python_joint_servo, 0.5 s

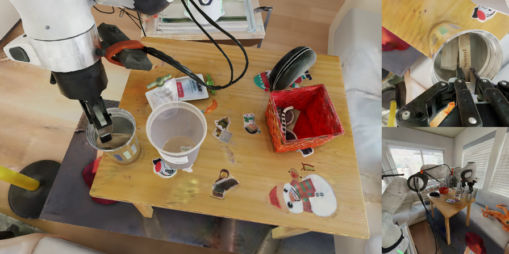R joints -5 40 -22 -58 21 111 32, 774 -241 119, 28 0 -96, 80 54 24, 15. Camera 989 -67 557, -46 0 -89, 1 100 -1
arm.servo_j([-0.096, 0.699, -0.392, -1.014, 0.369, 1.945, 0.563])
arm.gripper.move(0.015)

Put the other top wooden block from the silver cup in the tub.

arm.servo_j([-0.116, 0.657, -0.396, -0.886, 0.362, 1.844, 0.586])
arm.gripper.move(0.000)
